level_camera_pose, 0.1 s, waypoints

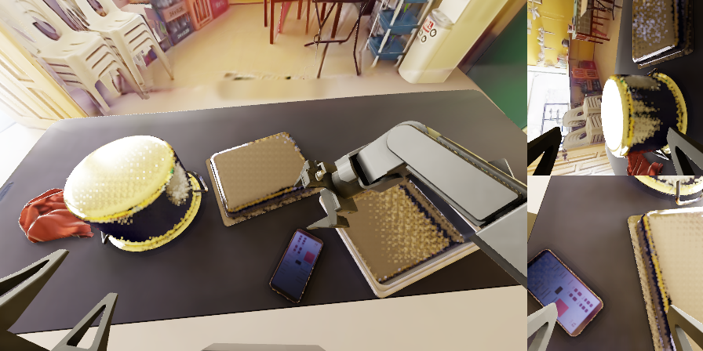R 82 418 195, -64 76 -7, -20 -7 98, 98. L -226 274 26, 15 37 92, 16 91 -39, 94. Camera 564, -2 84 55, 100 3 0
R520605299436576493480493598098 L444568256515537592516591461094

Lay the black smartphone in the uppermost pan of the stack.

R519606296441580490471491595099 L445570254516539591516589458095
